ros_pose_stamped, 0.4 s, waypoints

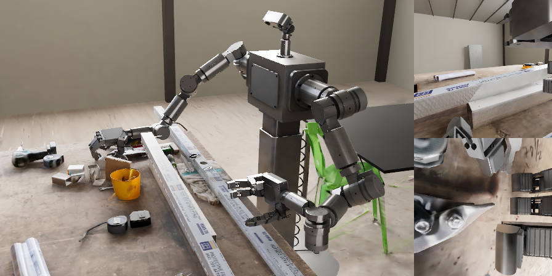R 692 -418 6, 20 3 -98, -89 41 -17, 22, tips -60 -76 129, -63 -103 127, -39 -120 126, -6 -90 65. L 367 427 130, 93 1 -36, 13 -94 32, 129, tips -62 47 146, -94 191 126, -74 219 119, -11 105 32. Camera 943 1678 861, -32 -88 -34, -94 34 0
right_pose: {position: {x: 0.6919, y: -0.4179, z: 0.0060}, orientation: {x: -0.540, y: 0.836, z: -0.040, w: 0.094}}
right_gripper: {position: 0.0220}
right_thumb: {thumb_x: -0.0596, thumb_y: -0.0757, thumb_z: 0.1286}
right_index: {index_x: -0.0633, index_y: -0.1030, index_z: 0.1269}
right_middle: {middle_x: -0.0394, middle_y: -0.1201, middle_z: 0.1261}
right_ring: {ring_x: -0.0055, ring_y: -0.0903, ring_z: 0.0646}
left_pose: {position: {x: 0.3669, y: 0.4266, z: 0.1301}, orientation: {x: 0.812, y: 0.144, z: 0.558, w: 0.096}}
left_gripper: {position: 0.1290}
left_thumb: {thumb_x: -0.0617, thumb_y: 0.0472, thumb_z: 0.1465}
left_index: {index_x: -0.0944, index_y: 0.1915, index_z: 0.1262}
left_middle: {middle_x: -0.0738, middle_y: 0.2191, middle_z: 0.1193}
left_ring: {ring_x: -0.0111, ring_y: 0.1049, ring_z: 0.0323}

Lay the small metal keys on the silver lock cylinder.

right_pose: {position: {x: 0.6927, y: -0.4147, z: 0.0036}, orientation: {x: -0.543, y: 0.834, z: -0.041, w: 0.090}}
right_gripper: {position: 0.0192}
right_thumb: {thumb_x: -0.0599, thumb_y: -0.0777, thumb_z: 0.1266}
right_index: {index_x: -0.0622, index_y: -0.1004, index_z: 0.1246}
right_middle: {middle_x: -0.0383, middle_y: -0.1172, middle_z: 0.1239}
right_ring: {ring_x: -0.0056, ring_y: -0.0900, ring_z: 0.0638}
left_thumb: {thumb_x: -0.0617, thumb_y: 0.0471, thumb_z: 0.1465}
left_index: {index_x: -0.0947, index_y: 0.1918, index_z: 0.1261}
